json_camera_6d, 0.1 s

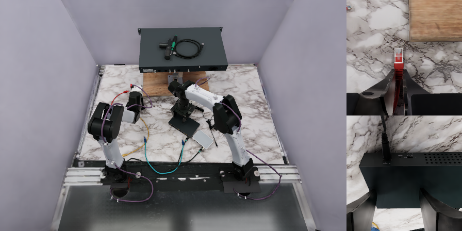R 38 11 1019, 2 45 89, 81 51 -28, 59. L -212 -83 1095, -4 -51 86, 100 -4 2, 11. Camera 933, 0 -49 -87
{"right": {"position": [0.038, 0.011, 1.019], "rotation": [0.586, -0.728, 0.356, 0.810, 0.515, -0.281], "gripper": 0.059}, "left": {"position": [-0.212, -0.083, 1.095], "rotation": [-0.029, -0.860, -0.510, 0.999, -0.044, 0.017], "gripper": 0.011}}

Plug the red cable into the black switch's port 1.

{"right": {"position": [0.039, 0.016, 1.025], "rotation": [0.588, -0.729, 0.351, 0.809, 0.512, -0.290], "gripper": 0.060}, "left": {"position": [-0.212, -0.086, 1.088], "rotation": [-0.028, -0.863, -0.505, 0.999, -0.043, 0.019], "gripper": 0.000}}
